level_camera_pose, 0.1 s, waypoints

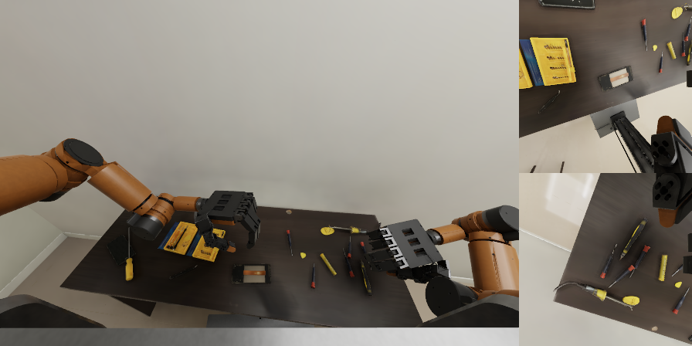R 419 658 250, -13 99 5, 91 14 -39, 37, tips -96 -76 147, -94 -112 150, -70 -130 148, -37 -90 43, -19 -109 35. L -57 546 275, 19 86 -47, 93 0 37, 43, tips -95 76 147, -99 119 151, -74 137 150, -37 91 43, -19 109 35. Base. Camera 804, 0 66 75, 100 0 0
R605665313487599505591514461037t500500500i500500500m500500500r500500500l500500500 L486637319519586453593500537043t500500500i500500500m500500500r500500500l500500500 B500500500

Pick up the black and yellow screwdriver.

R605664313487599505592514462035i500501500m501501500r499500499 L486637319519587454593500537042t500499501i501499500m500499500r500500499l500500499 B518497502
